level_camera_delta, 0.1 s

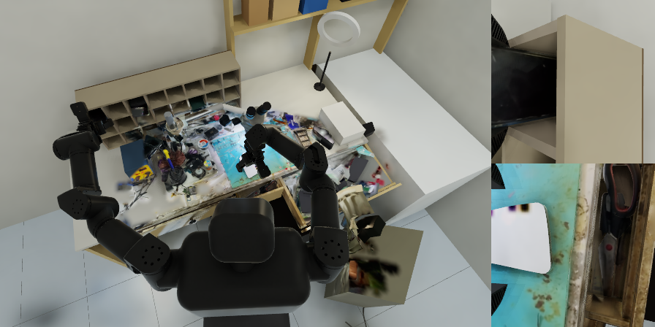R 10 1139 659, -9 98 17, -88 1 -48, 91. L -685 943 777, -30 60 74, 93 0 38, 80. Camera 1145, -1 86 51, 100 1 0

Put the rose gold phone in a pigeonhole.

R499498500500500500457 L500500500500500500484
